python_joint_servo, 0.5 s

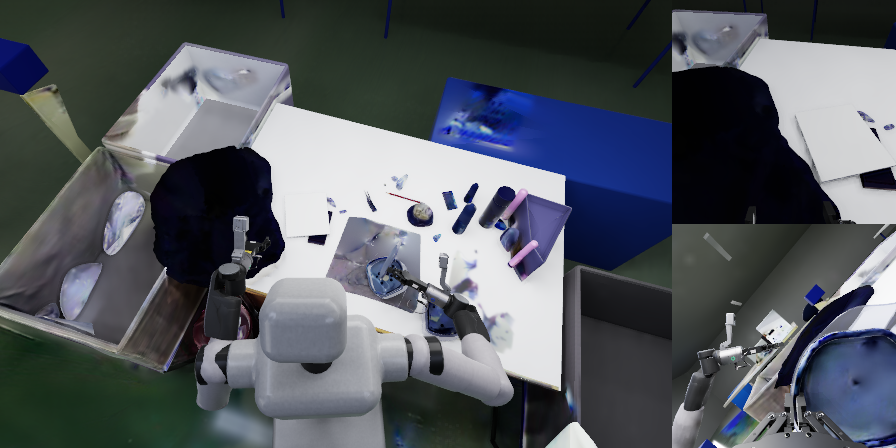R joints -16 50 -12 -76 79 9 74, 343 -237 155, 47 87 16, 63 -20 -75, 2. L joints 8 17 1 -124 -23 60 7, 468 229 174, 80 -10 -60, -13 -99 0, 70. Camera -143 -33 1335, 50 -2 -87, -4 -100 0
right.servo_j([-0.287, 0.867, -0.215, -1.330, 1.381, 0.149, 1.291])
right.gripper.move(0.002)
left.servo_j([0.139, 0.302, 0.024, -2.172, -0.401, 1.053, 0.116])
left.gripper.move(0.070)

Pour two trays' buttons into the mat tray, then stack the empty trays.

right.servo_j([-0.504, 1.041, -0.090, -1.612, 1.240, 0.001, 0.991])
right.gripper.move(0.000)
